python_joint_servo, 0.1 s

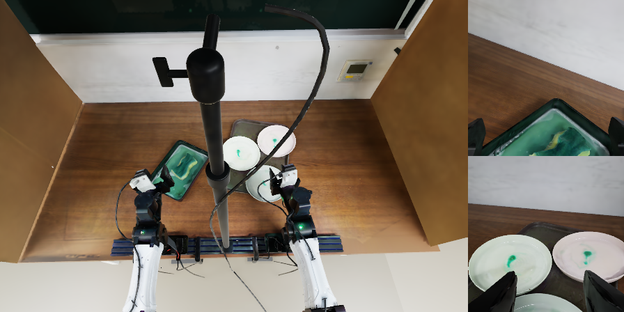R joints 6 6 1 -3 -7 1, 242 -197 182, 97 22 -13, 23 -97 0, 45. L joints 0 2 1 -5 -7 -19, 242 267 185, 99 13 -11, 15 -93 33, 89. Camera -169 -26 1000, 50 -1 -87, -2 -100 0
right.servo_j([0.098, 0.103, 0.025, -0.053, -0.125, 0.017])
right.gripper.move(0.045)
left.servo_j([0.006, 0.032, 0.020, -0.084, -0.118, -0.332])
left.gripper.move(0.089)

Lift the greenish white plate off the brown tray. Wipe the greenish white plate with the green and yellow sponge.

right.servo_j([0.152, 0.381, 0.133, -0.007, -0.063, 0.102])
right.gripper.move(0.030)
left.servo_j([0.090, 0.147, 0.030, -0.028, 0.051, -0.252])
left.gripper.move(0.088)
